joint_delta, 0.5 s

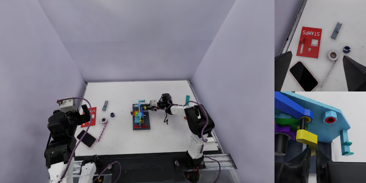R joints 16 115 59 19 -65 -56, 391 -45 88, 8 97 -24, 93 1 38, 10. L joints 12 41 61 -42 0 0, 239 359 322, 91 20 -37, 21 -98 -1, 94. Camera -55 41 878, 62 -2 -79, -4 -100 0

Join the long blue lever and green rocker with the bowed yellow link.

R506502499516511502490 L500500500500500500501
